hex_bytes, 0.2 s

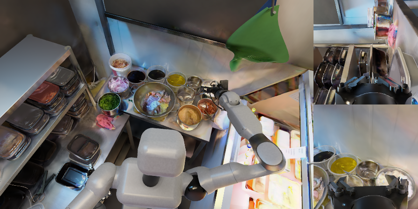R 374 975 786, -15 58 80, 98 1 18, 88. L -384 1154 317, -30 -4 95, -2 100 3, 7. Camera 1276, 2 84 54, 100 -3 0

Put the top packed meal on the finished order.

80080080080080080000082E84678E7FA8097FDFFF
